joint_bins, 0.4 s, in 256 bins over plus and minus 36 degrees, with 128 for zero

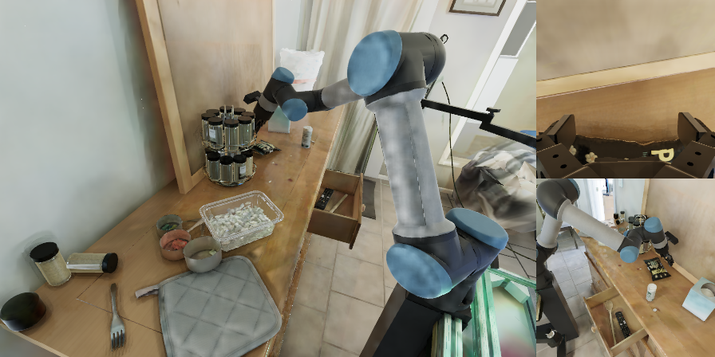R joints -215 -55 83 -142 -75 -31, 750 -277 373, 47 -1 -88, -1 -100 0, 85. Camera 231 607 806, 36 -76 -54, -89 -46 6

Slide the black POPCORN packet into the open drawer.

129 135 129 119 128 129 255
